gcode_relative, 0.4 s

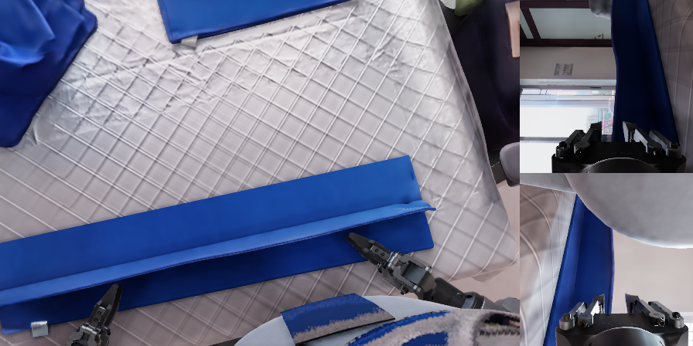R 192 -110 73, 76 65 0, 0 1 100, 28. L 204 242 75, 78 -63 1, 1 0 -100, 29. Camera 122 50 939, 23 -6 -97, -25 -97 0

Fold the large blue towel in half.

T1 G91 G1 X-26.5 Y-38.5 Z14.3 A0.3 B0.1 C-0.2 S33.9
T2 G91 G1 X-25.3 Y38.9 Z14.4 A0.1 B-0.2 C0.0 S34.1
